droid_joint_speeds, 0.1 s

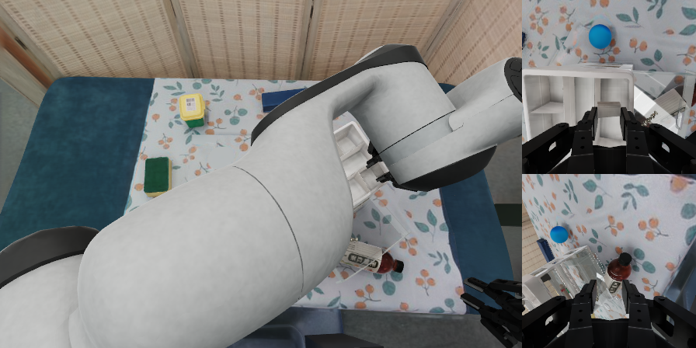R joints -34 -29 -51 -165 24 120 -57, 178 -463 172, 58 47 -66, -76 4 -65, 30. L joints -45 24 -14 -88 18 111 -50, 418 -284 270, 16 11 -98, -83 -51 -20, 26. Camera 166 -37 845, 40 -1 -91, -4 -100 -1

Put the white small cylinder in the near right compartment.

[0.00, 0.00, 0.00, 0.00, 0.00, 0.00, 0.00, 0.65, 0.01, 0.01, 0.00, -0.06, 0.01, 0.07, 0.00, 1.00]
